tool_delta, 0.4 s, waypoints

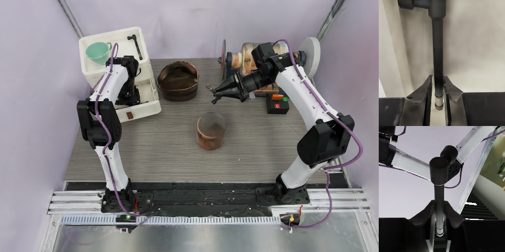R 68 581 450, -90 41 -13, 27 30 -92, 11. L -273 800 563, -28 96 0, -28 -8 96, 11. Camera 909, -3 87 49, 100 4 0

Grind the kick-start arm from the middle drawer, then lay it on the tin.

R523502530487524462489 L523509416481499495489
